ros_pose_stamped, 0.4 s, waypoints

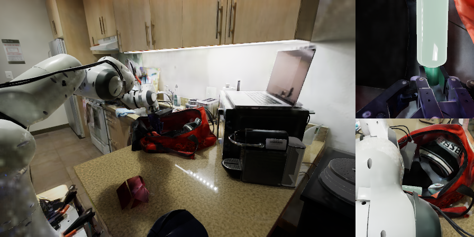R 679 335 40, 5 -18 -98, -97 -24 0, 23. Camera 93 -515 530, 63 70 -33, 74 -67 -2
pose: {position: {x: 0.6788, y: 0.3352, z: 0.0404}, orientation: {x: 0.785, y: -0.612, z: 0.073, w: 0.055}}
gripper: {position: 0.0229}

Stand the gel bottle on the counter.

pose: {position: {x: 0.6497, y: 0.3161, z: 0.1974}, orientation: {x: 0.785, y: -0.614, z: 0.068, w: 0.055}}
gripper: {position: 0.0000}
